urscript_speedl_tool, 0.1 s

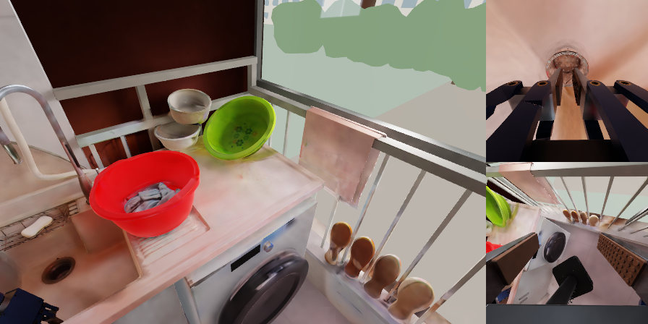R 504 251 231, -1 84 55, 79 35 -51, 75. L -543 791 268, 33 94 5, -16 0 99, 14. Base. Camera 868, 0 58 81, 100 1 0

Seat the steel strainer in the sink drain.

speedl(in_tool([0.000, 0.000, 0.000, 0.00, 0.00, 0.00]), a=5) # right
rq_move(0) # right
speedl(in_tool([0.000, 0.002, 0.064, 0.00, 0.00, 0.00]), a=5) # left
rq_move(207) # left
set_base([0.000, 0.000, 0.00])
